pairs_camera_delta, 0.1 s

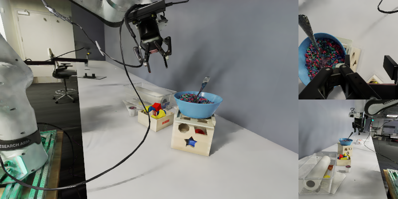R 31 -113 528, 22 97 -12, -96 24 15, 58. Camera 360, 5 -95 -32

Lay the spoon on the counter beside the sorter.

position x=+45 y=-7 z=-19 rotation rx=-1.8 ry=-5.7 rz=-1.3 grip=-1
